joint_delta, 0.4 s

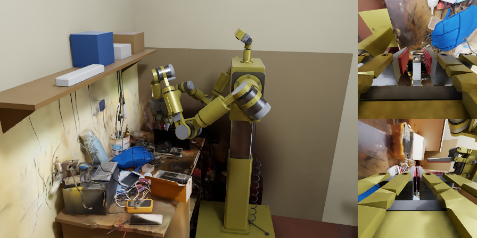R joints -63 93 -143 102 47 -58 67, 431 117 271, 8 91 -41, 4 41 91, 1. L joints -137 -98 114 -105 -49 131 -147, 436 180 291, -4 -40 -92, 100 -9 0, 28. Camera 126 1768 928, 13 -93 -34, -99 -14 0

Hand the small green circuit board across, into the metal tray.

R503498498500502502501499 L496512510501486490489501
